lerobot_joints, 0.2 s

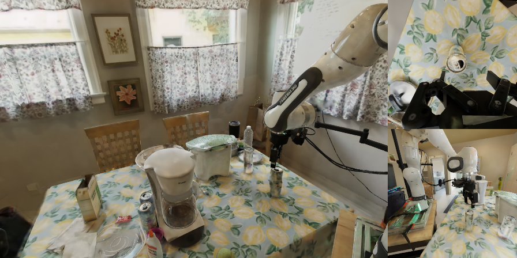R joints 4 3 -36 -142 3 147 -40, 406 -254 193, 2 -2 -100, -12 99 -2, 88. Camera 171 552 702, 63 -68 -38, -75 -66 -6
{"j1.pos": 4.1, "j2.pos": 3.2, "j3.pos": -35.8, "j4.pos": -142.3, "j5.pos": 2.8, "j6.pos": 147.4, "j7.pos": -39.9, "grip.pos": 100}

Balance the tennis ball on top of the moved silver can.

{"j1.pos": 6.9, "j2.pos": -2.7, "j3.pos": -34.4, "j4.pos": -146.8, "j5.pos": -3.5, "j6.pos": 145.4, "j7.pos": -29.6, "grip.pos": 100}
